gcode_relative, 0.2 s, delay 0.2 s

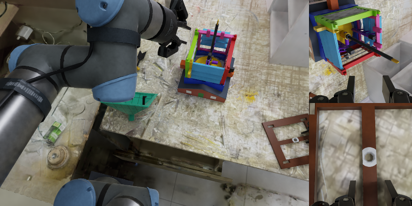R 398 -435 24, -15 34 -93, 92 40 0, 33. L 479 74 443, 52 -33 -78, 79 -15 59, 33. Camera 91 7 885, 36 21 -91, 23 -96 -13

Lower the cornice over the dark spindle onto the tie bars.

T1 G91 G1 X0.2 Y1.1 Z-2.4 A0.0 B0.0 C0.0 S32.8
T2 G91 G1 X0.0 Y0.0 Z0.0 A0.0 B0.0 C0.0 S32.8
